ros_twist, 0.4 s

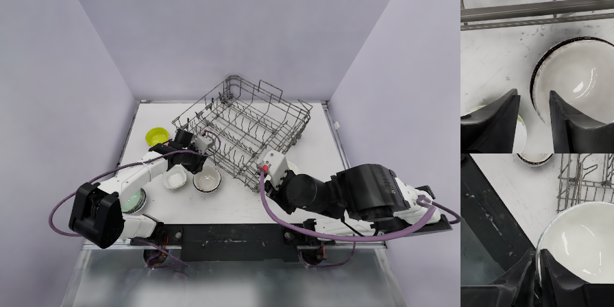R 64 -97 352, 46 57 -69, 82 -57 8, 4. L 271 148 103, 36 -40 -84, -69 -72 4, 30. Camera -111 10 853, 51 0 -86, 0 -100 0

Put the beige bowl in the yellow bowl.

right_twist: {linear: {x: 0.000, y: 0.000, z: 0.000}, angular: {x: 0.00, y: 0.00, z: 0.00}}
right_gripper: {position: 0.000}
left_twist: {linear: {x: 0.001, y: -0.001, z: -0.023}, angular: {x: 0.00, y: 0.00, z: 0.01}}
left_gripper: {position: 0.030}
